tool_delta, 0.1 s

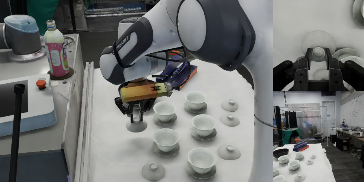R -23 629 790, 0 100 1, 97 0 22, 25. Camera 732, -2 55 83, 100 4 0

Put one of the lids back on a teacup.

R531531492500499504475
